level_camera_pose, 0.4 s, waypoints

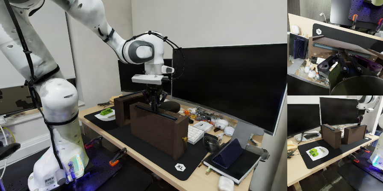R 49 270 664, 0 100 1, -86 0 52, 19. Camera 488, -1 29 96, 100 3 0
R512568416500600501414500552019

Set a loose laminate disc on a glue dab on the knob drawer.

R512569416500600501414500552019
